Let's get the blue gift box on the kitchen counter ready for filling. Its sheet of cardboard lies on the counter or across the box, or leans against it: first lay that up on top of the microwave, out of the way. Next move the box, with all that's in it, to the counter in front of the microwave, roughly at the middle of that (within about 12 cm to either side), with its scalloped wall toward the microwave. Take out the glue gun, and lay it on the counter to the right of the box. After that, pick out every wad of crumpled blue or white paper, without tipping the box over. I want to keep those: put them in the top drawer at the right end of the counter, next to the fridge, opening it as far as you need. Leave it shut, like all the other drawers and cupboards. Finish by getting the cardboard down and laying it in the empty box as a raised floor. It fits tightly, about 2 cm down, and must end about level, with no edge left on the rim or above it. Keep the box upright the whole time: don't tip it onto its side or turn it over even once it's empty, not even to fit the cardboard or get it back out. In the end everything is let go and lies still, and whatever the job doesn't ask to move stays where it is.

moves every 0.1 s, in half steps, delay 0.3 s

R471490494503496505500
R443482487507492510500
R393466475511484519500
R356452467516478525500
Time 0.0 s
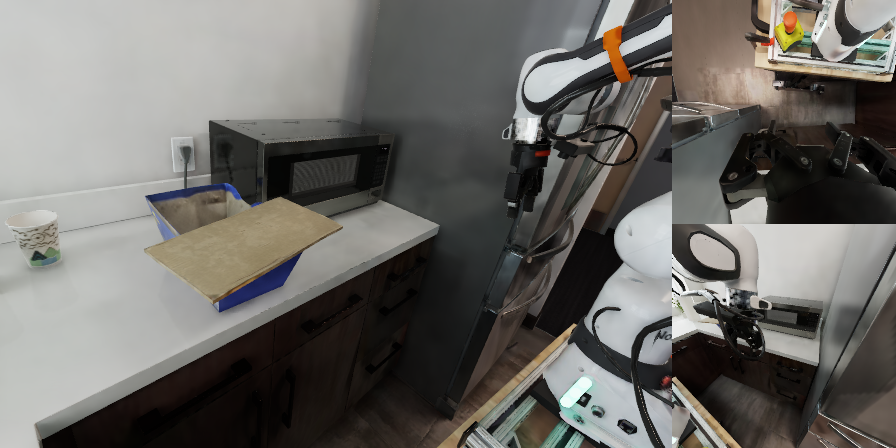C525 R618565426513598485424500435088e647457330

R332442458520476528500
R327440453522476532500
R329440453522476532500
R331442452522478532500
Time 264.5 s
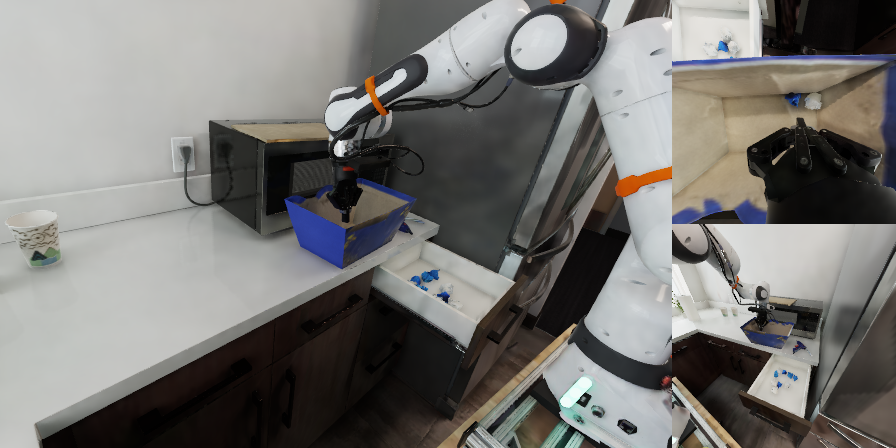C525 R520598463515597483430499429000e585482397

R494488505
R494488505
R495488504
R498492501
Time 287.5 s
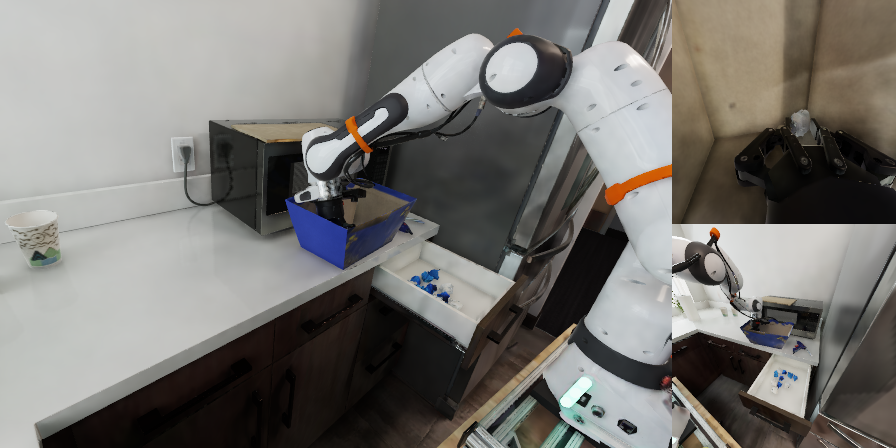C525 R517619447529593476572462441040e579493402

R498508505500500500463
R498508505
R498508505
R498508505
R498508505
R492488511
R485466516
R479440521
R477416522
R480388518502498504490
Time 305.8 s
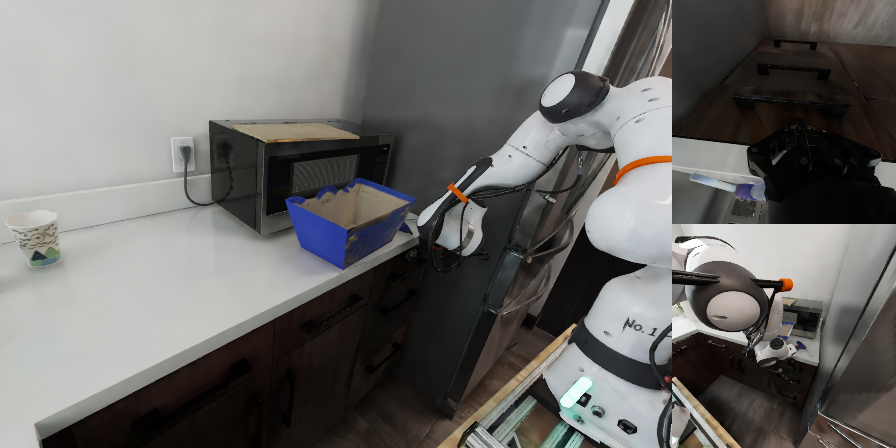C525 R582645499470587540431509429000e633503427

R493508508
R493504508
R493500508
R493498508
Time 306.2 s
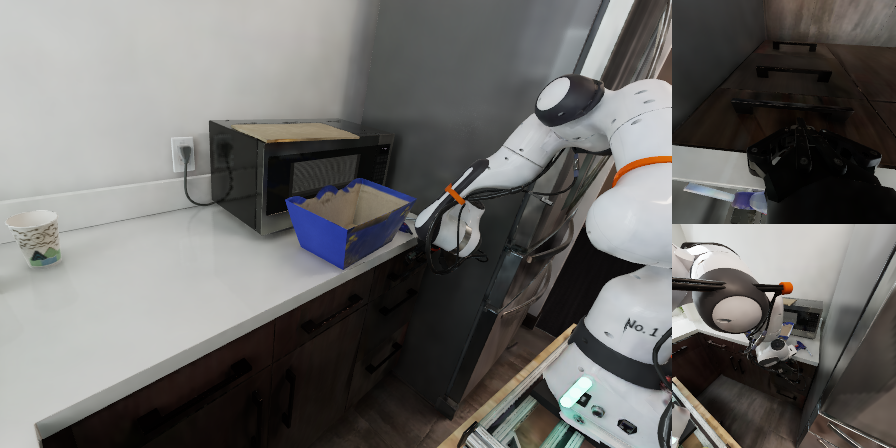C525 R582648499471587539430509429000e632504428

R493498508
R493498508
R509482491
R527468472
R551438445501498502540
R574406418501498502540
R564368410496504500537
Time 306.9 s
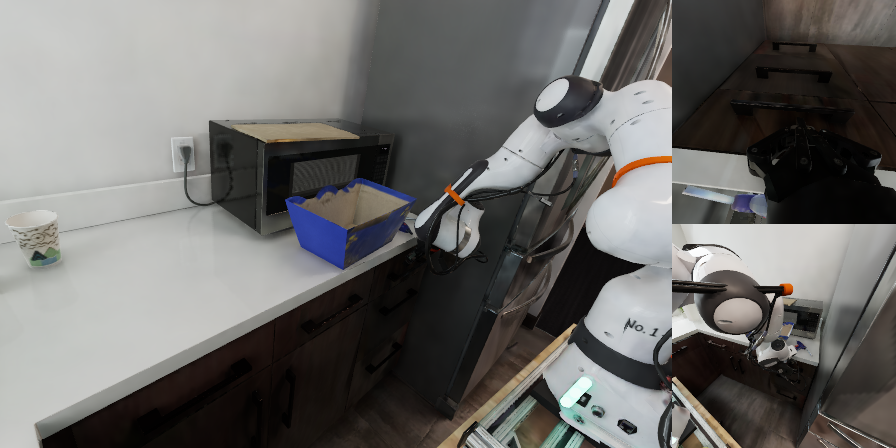C525 R582648499471587539430508429000e633504428

R544340411488508497528
R508318419482510495518
R487306422477512493510
R482304424476514491500
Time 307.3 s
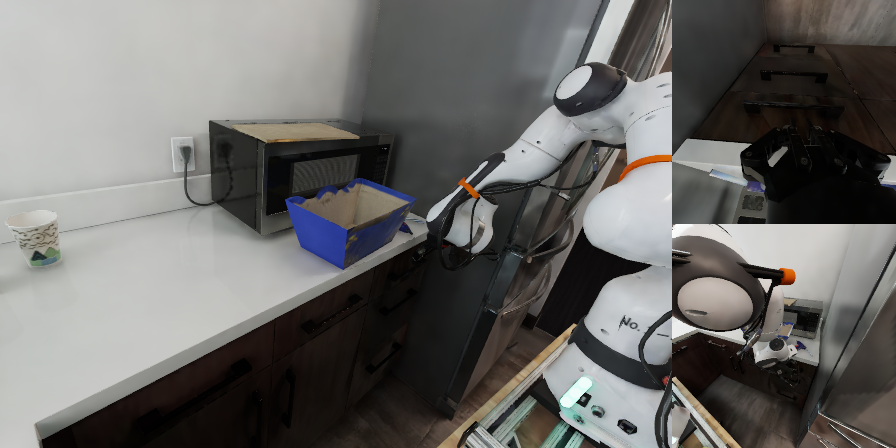C525 R588636495470587540428506431030e638493421

R489308426477516489500
R494320427477518489500
R500330429477520489500
R502344435477520489500
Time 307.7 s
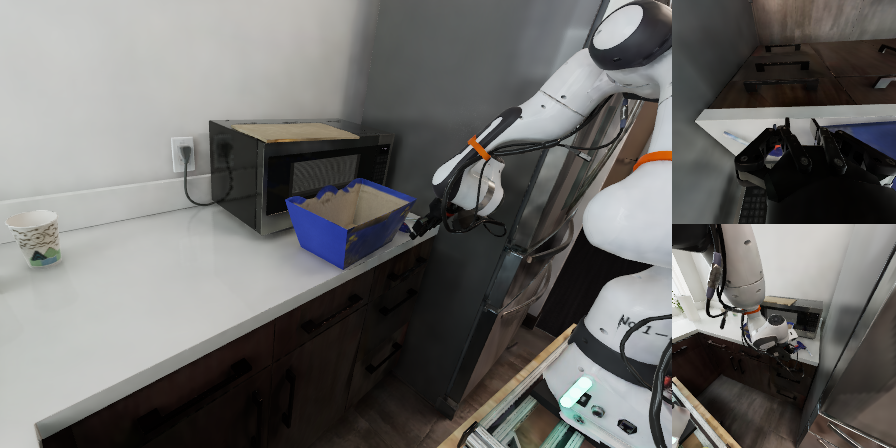C525 R581612492470590533424499435040e633474406

R502352444480520490500
R497366457478526506500
R495378467477532522500
R490404478478538542500
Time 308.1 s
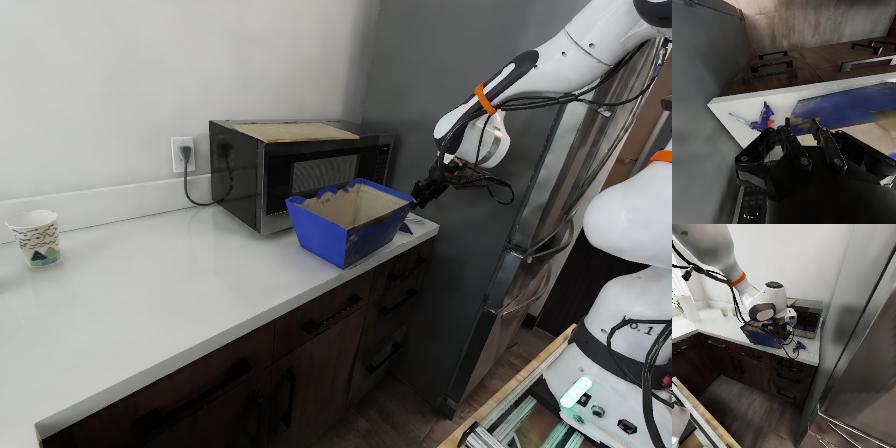C525 R574585486475593525419494441040e624459383

R489426490478544557500
R465450497478542566500
R443466501480540569500
R418476504483532572500
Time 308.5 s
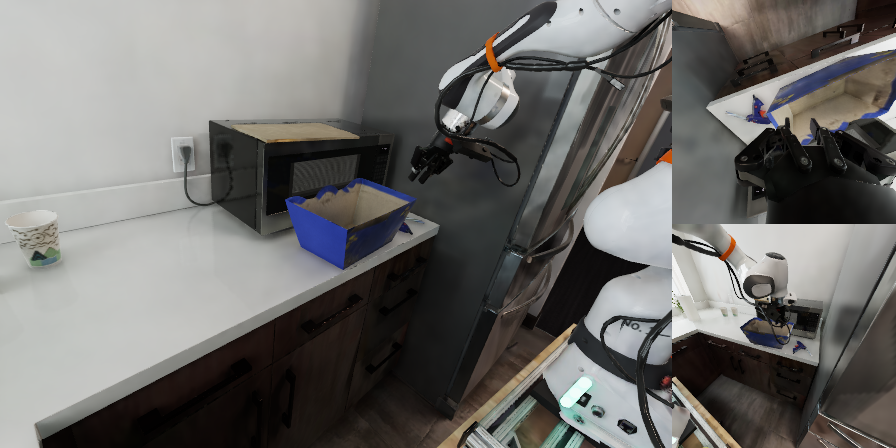C525 R568564484464591521413475458040e620455369

R399484506487524575500
R385490510489520576500
R382494516490520578500
R376498523492520577500
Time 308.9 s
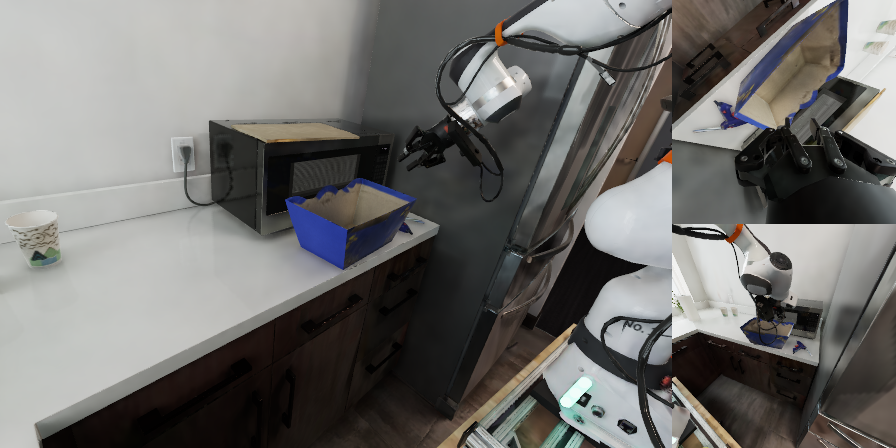C525 R554554484435572523424438480040e620455369

R372500525492522577500
R371504526492522572500
R371508526491522570500
R398516524493518554500
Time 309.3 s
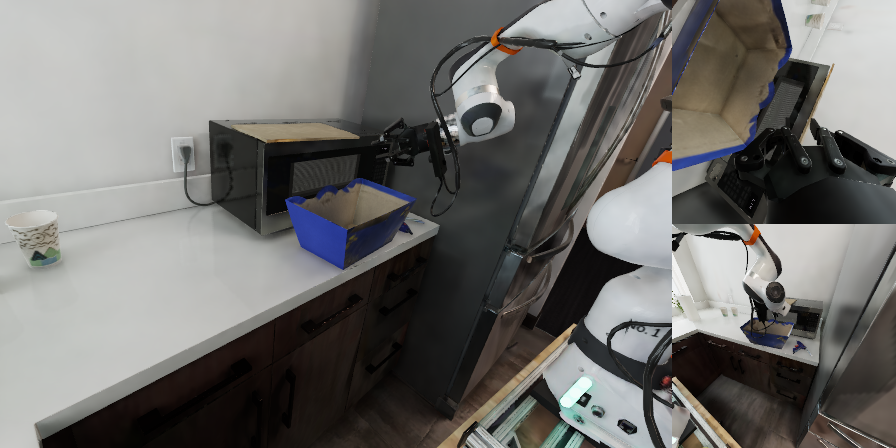C525 R531548485412539528458410491040e620457377

R425522524495514540500
R468528522497510521500
R496528520500508509500
R513526514500506500500
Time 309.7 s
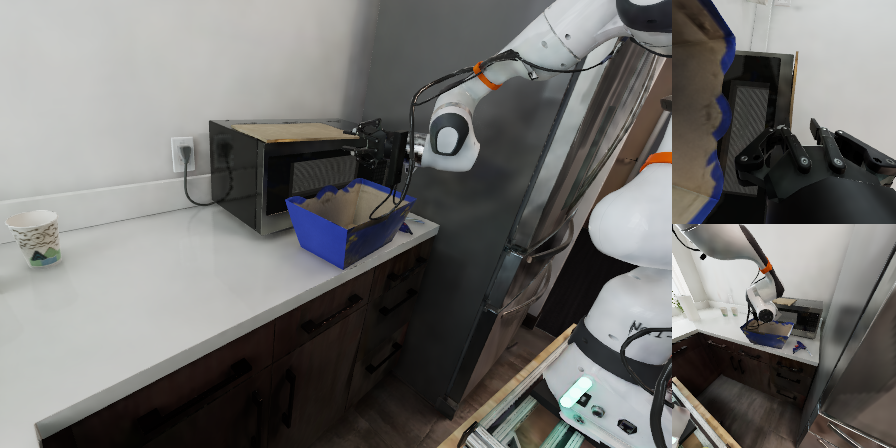C525 R507544487406502535497400499040e619463391

R519524507502506495500
R521524501502504495500
R521526497501504493500
R521526497499504494500
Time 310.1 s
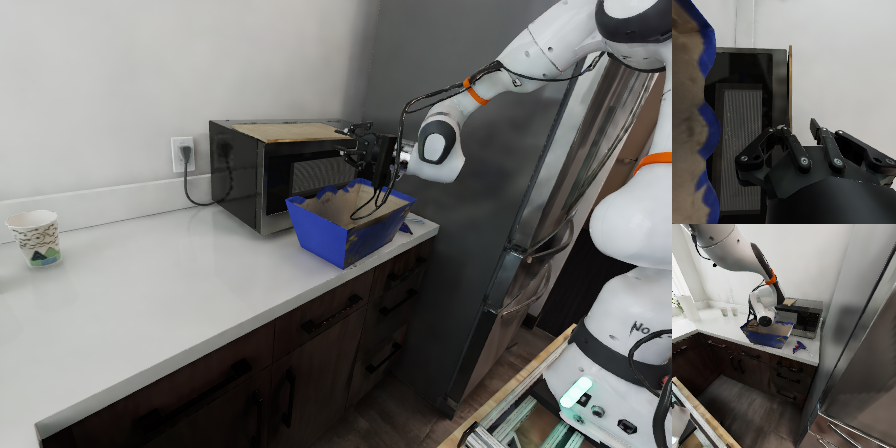C525 R504544489407497537503400499040e618467397

R518524496499504494500
R514518496
R506510495
R501502497
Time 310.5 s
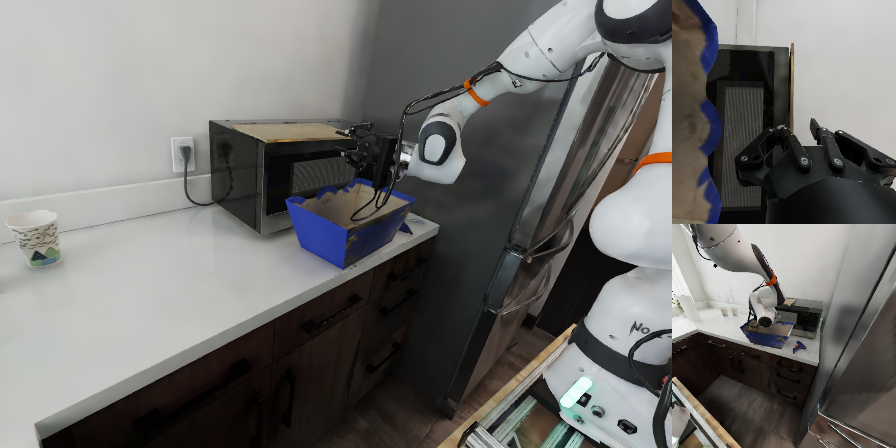C525 R505545489408498538502400499040e618467397

R499498498
R499496498
R500496500
R500494500
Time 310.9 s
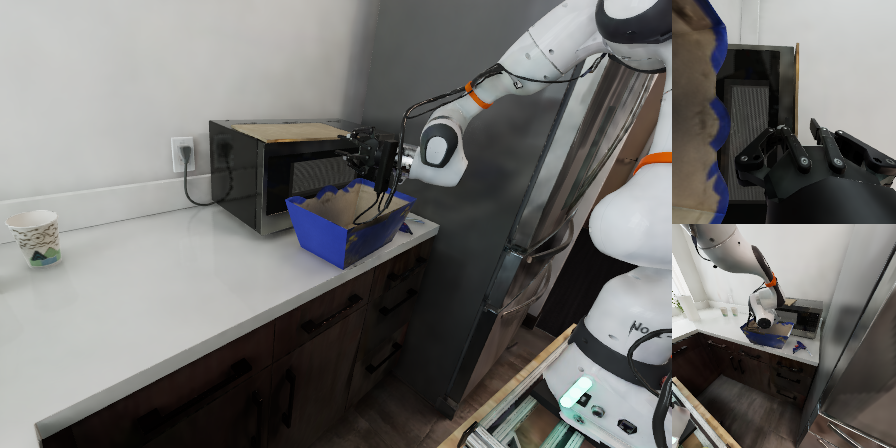C525 R506548489408499539500400499040e619467397

R500494500
R476494514
R451492528
R431494537
R419500543
R420510542
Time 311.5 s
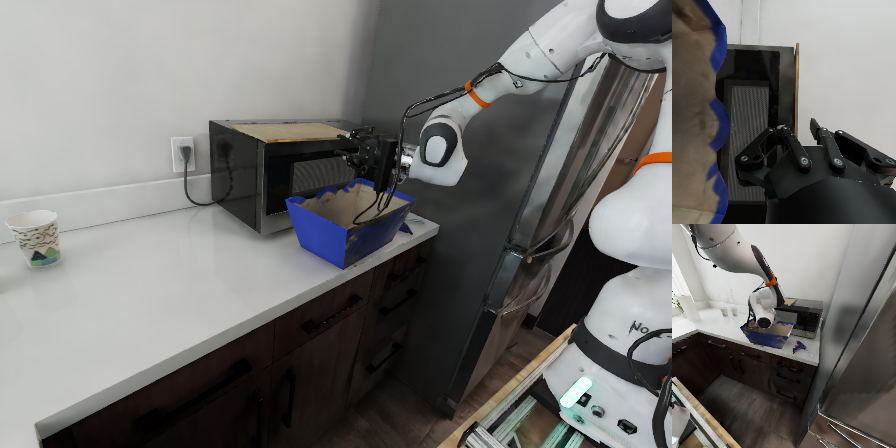C525 R506547489408500539500400499040e618467397

R425516542
R446520536
R465520530
R480520523
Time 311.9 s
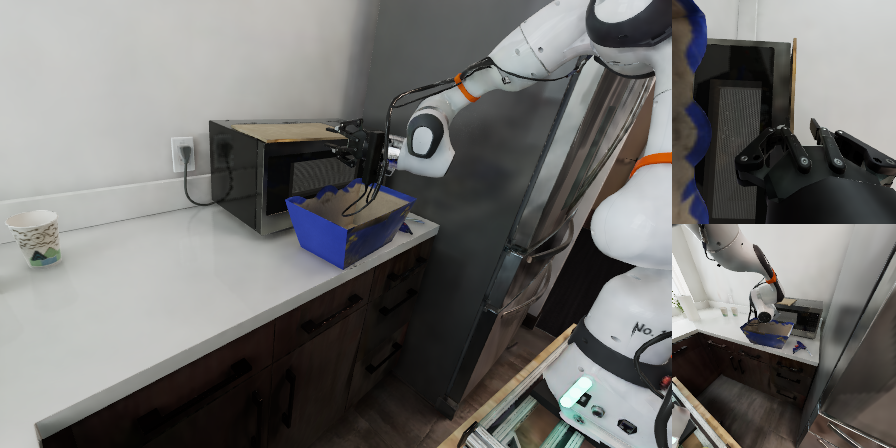C525 R497544493408500539499400498040e616469400

R486516518
R488514512501500502460
R492508506500498500460
R495504503500498500463
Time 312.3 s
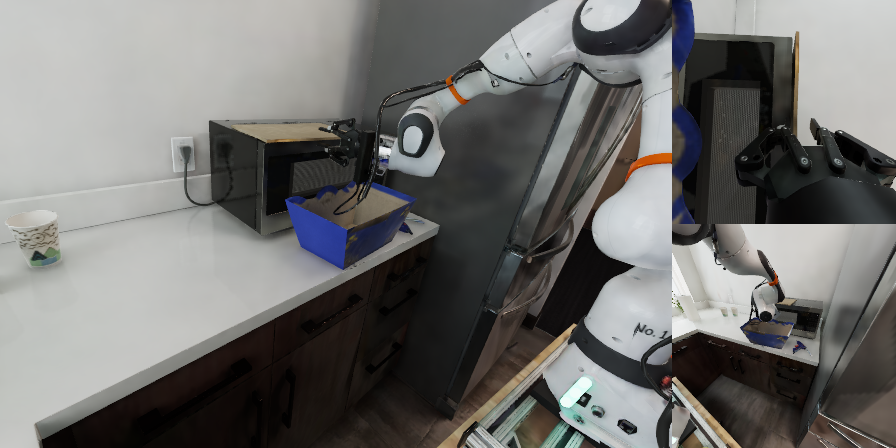C525 R492545495408500539500400499040e614473404

R499498498500498500473
R501496497500498500482
R502496495500498500492
R502496495500498500493
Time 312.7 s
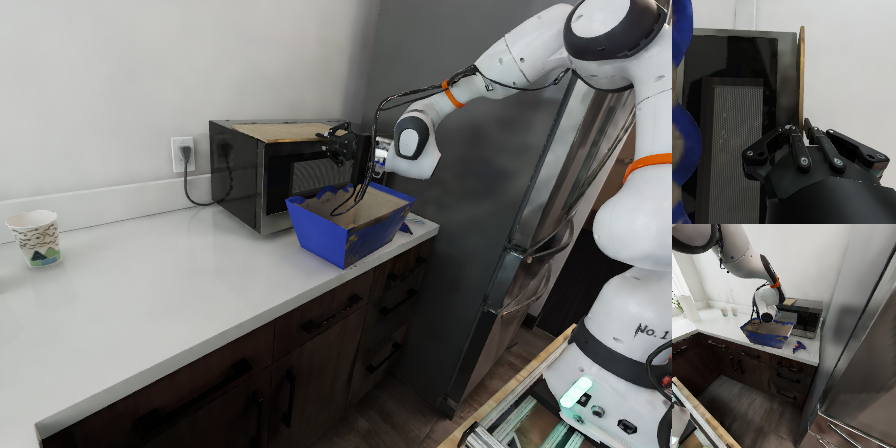C525 R491547497408499539500400499013e613475406

R502496495500498500494
R502496495500498500494
R503496496
R503496496
R503496496
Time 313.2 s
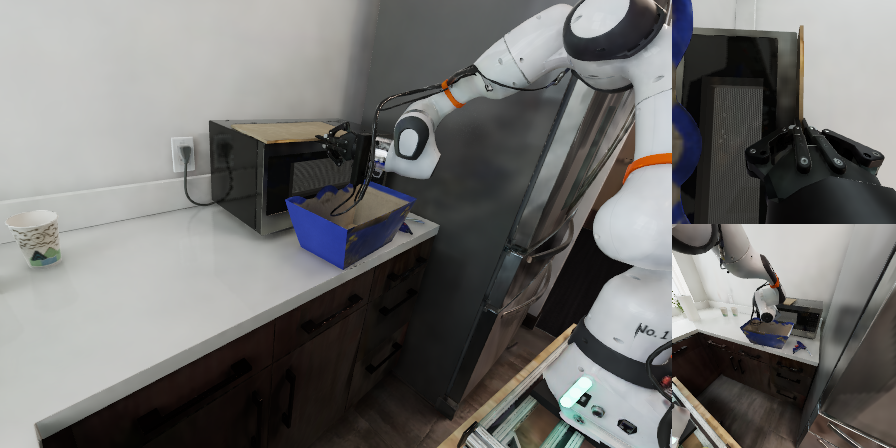C525 R491547497408499539500400499007e613475406

R503496496
R510484489
R517472481
R524464475
R529462468
R527472474
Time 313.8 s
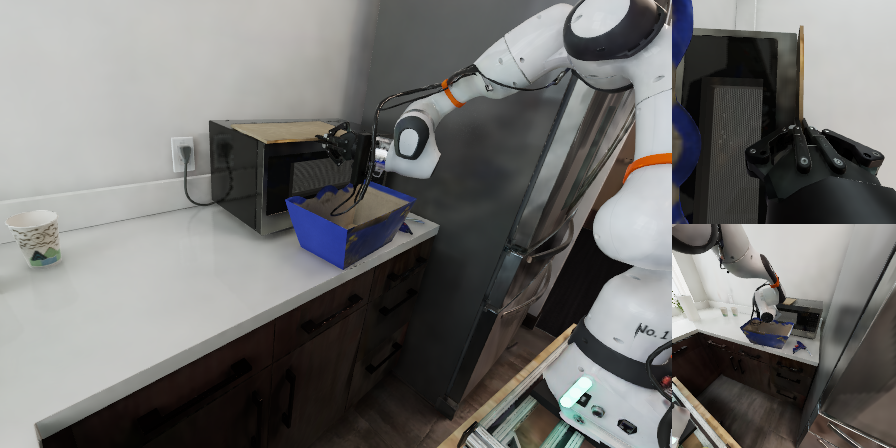C525 R491546497408499539500400499007e613474405

R523484478
R516492483
R512498488
R511500490
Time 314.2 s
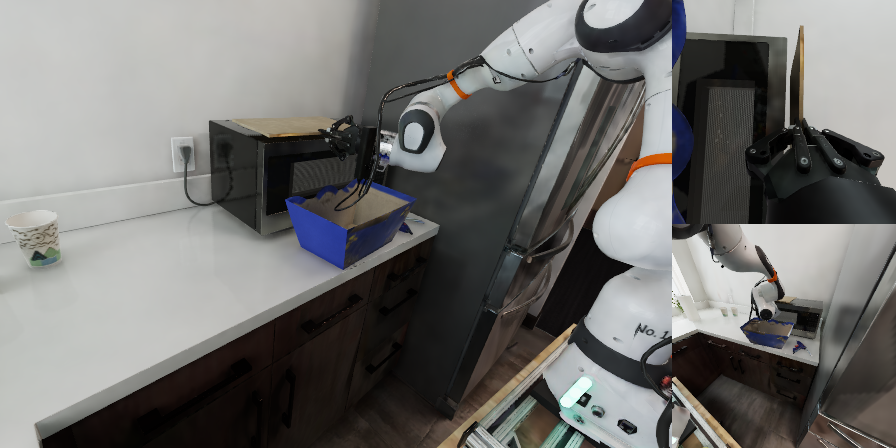C525 R493541494408500538499400498007e614471401

R509500491
R508496494
R505494496
R503494496
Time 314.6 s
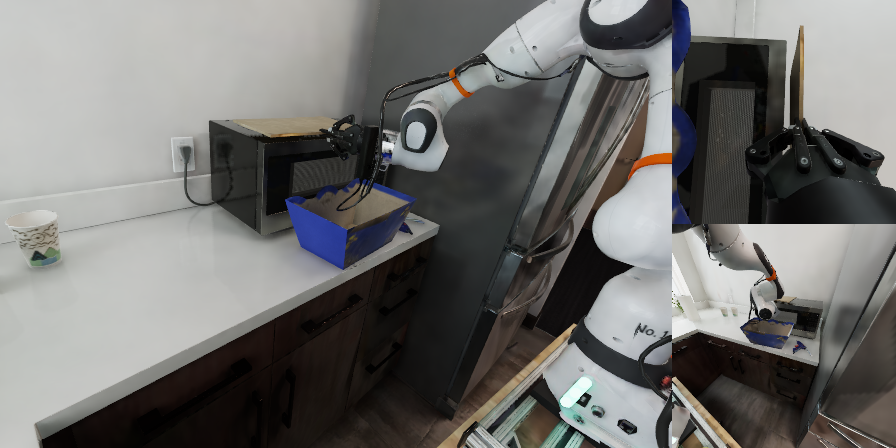C525 R494542494408500538499400499007e614470400

R499496498
hold
hold
hold
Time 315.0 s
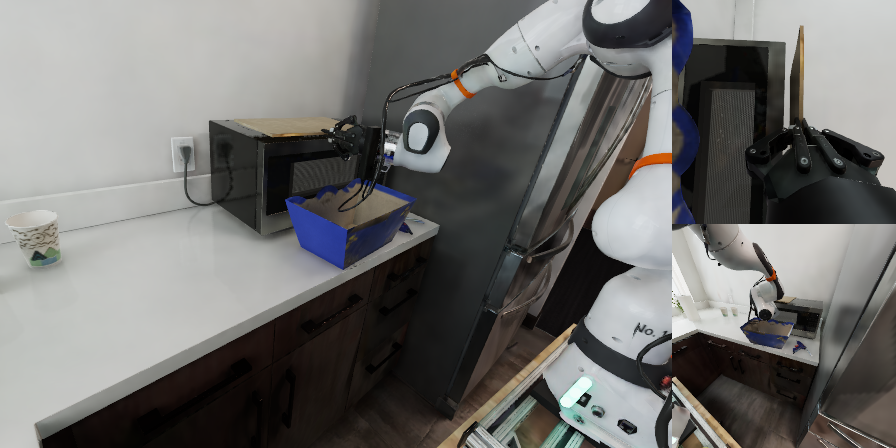C525 R495541493408499538500400499007e615469399

hold
hold
R522500481
R543498460
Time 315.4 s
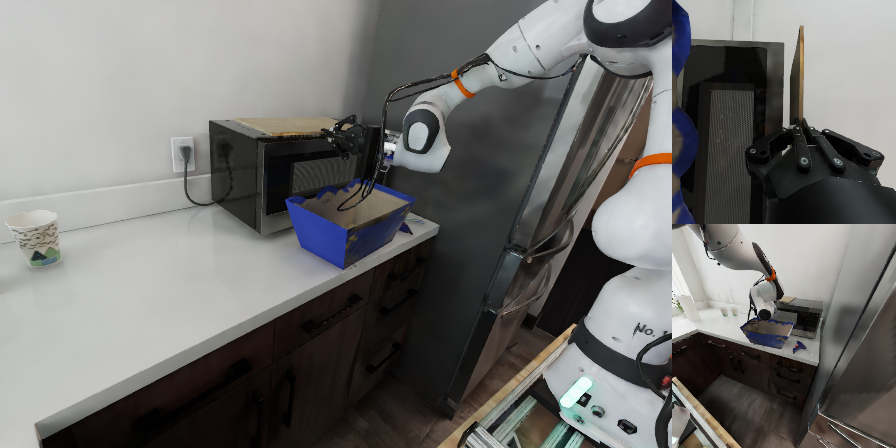C525 R494541493408499538501400499007e615469399

R580496422
R611492392
R631488369
R640484356
R641496367499500494494
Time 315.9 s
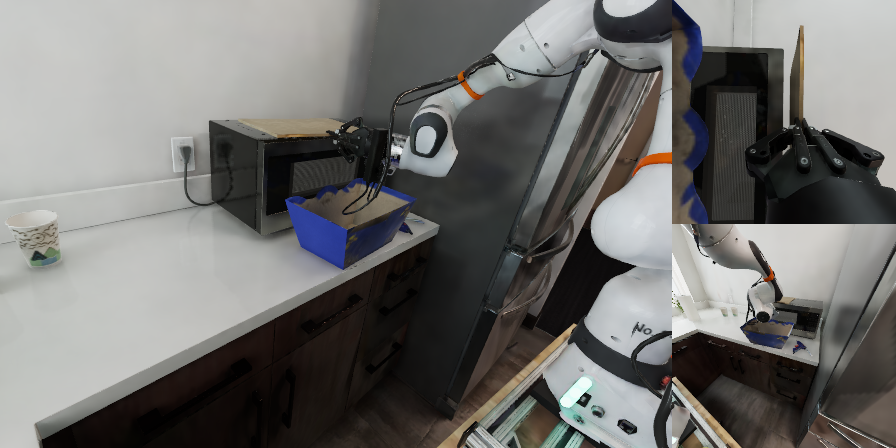C525 R500541488408498538502400499007e616466394

R637508382497498493494
R627540422489492485494
R614568455481484478494
R600592486475478474494
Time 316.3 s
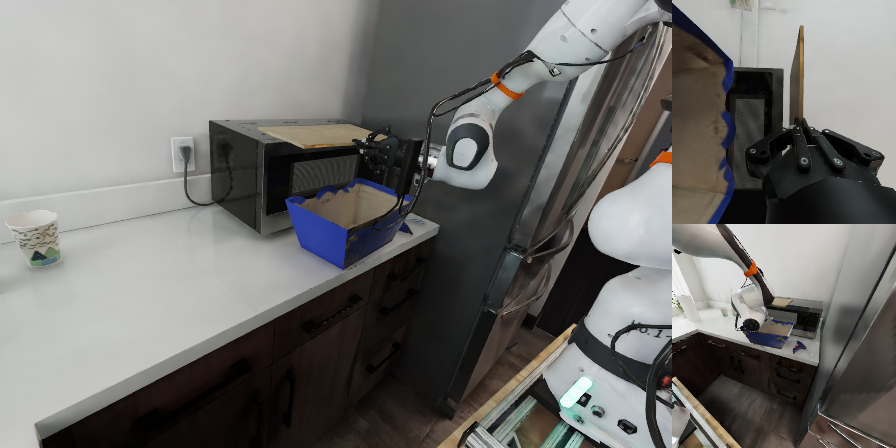C525 R521543468408499539500400499006e619456374

R588606507472476473494
R561608516477480480494
R537610522482486484494
R508608527489490490494
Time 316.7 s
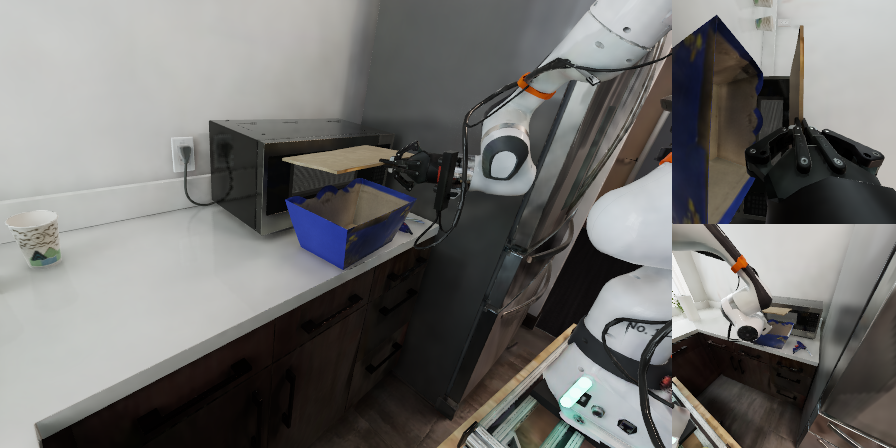C525 R539554462406515530488401509006e621455368

R492608530492492493494
R481594534499494494494
R475580536502494495494
R470560539503494496494
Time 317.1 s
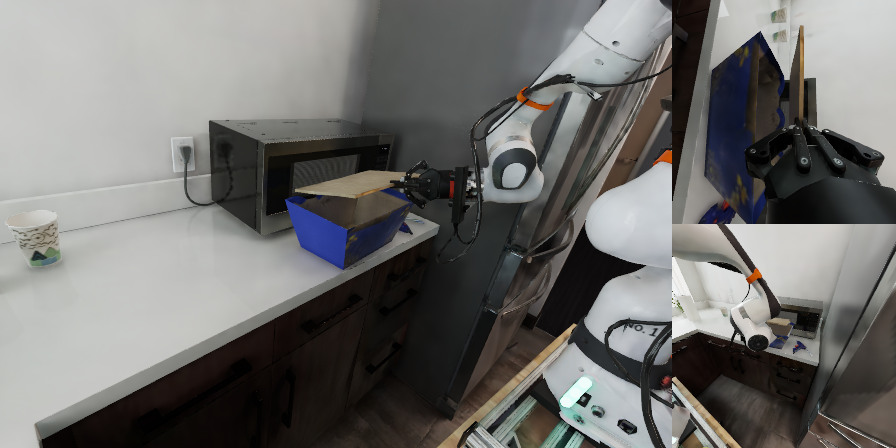C525 R545567462406521525482403517006e624457378

R466544540504496494494
R472532535504496494494
R477524526504496494494
R483520521504496494494
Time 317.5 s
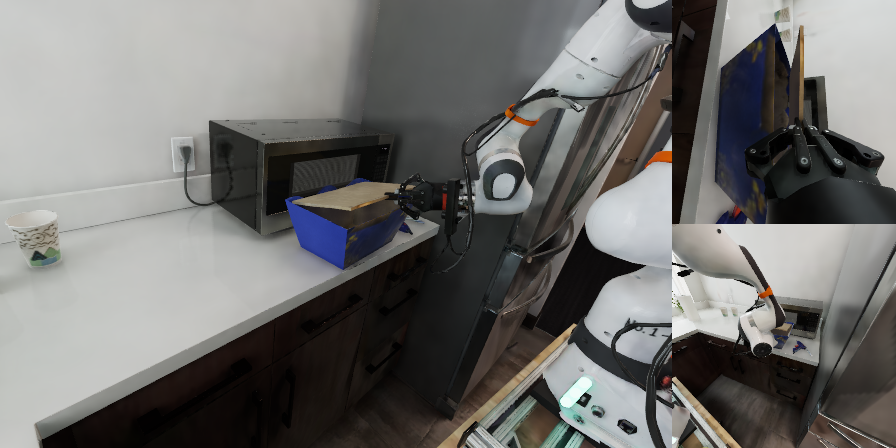C525 R543575465405521524483403518006e625461387

R488520517504496494494
R488520517504496494494
R488520517504496494494
R491520513504496494494
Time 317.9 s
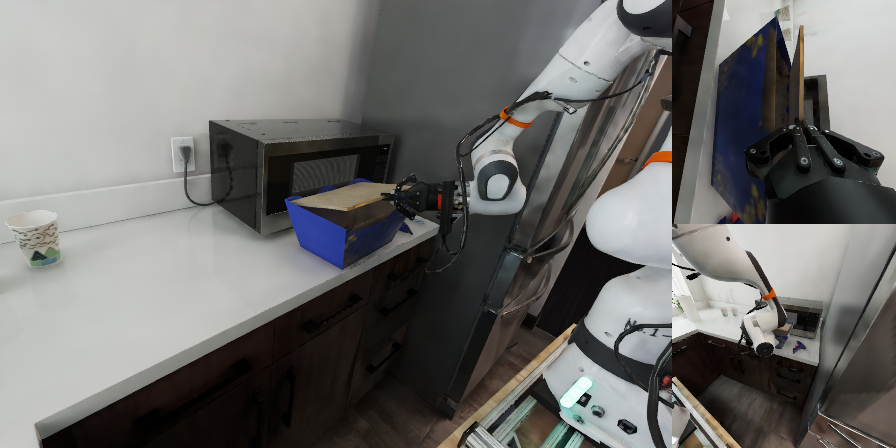C525 R541575466405521524483403518006e625462390

R494516510
R498512505
R501506502
hold
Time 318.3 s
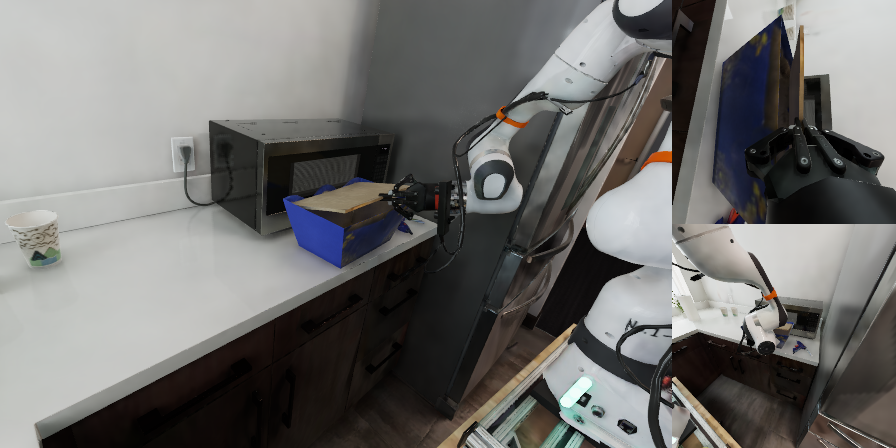C525 R540577468405523523480403516006e625463392

hold
R501496497
R501494497
R501494497500500500514
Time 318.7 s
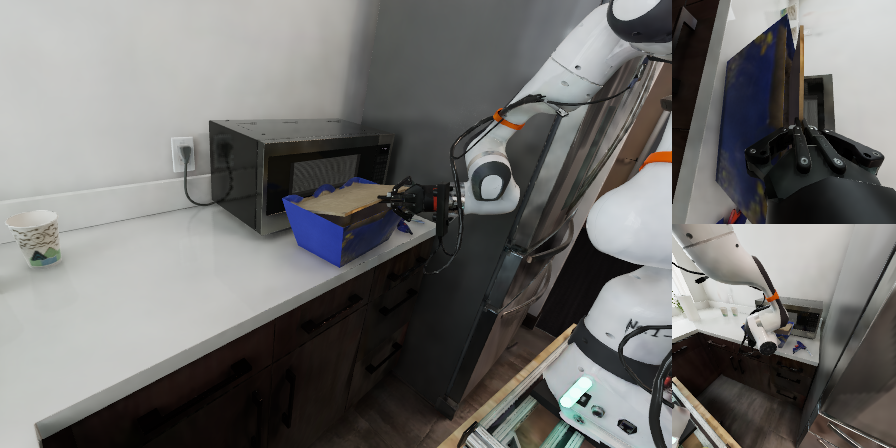C525 R540579468405523523480403515006e625464393

R501494497500500500514
R501494497500500500513
R500494496
R500496496
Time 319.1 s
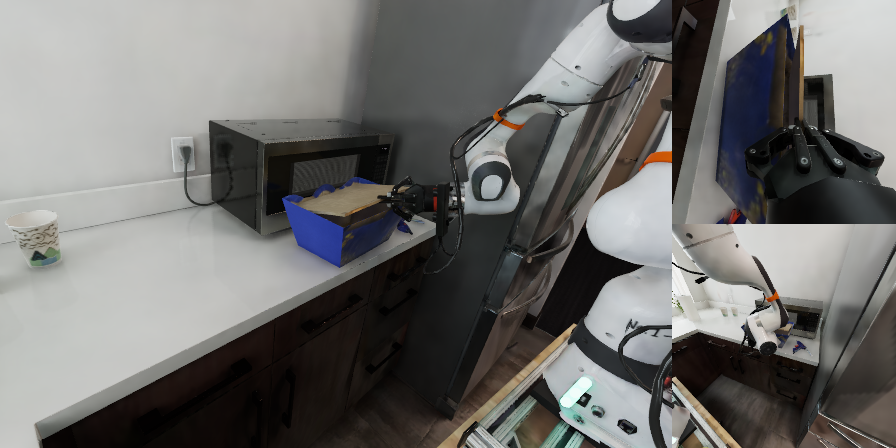C525 R540579468405523523480403515016e625464393

R500496496
R500496496
R500496496
R500498496
R500498496
R502500495
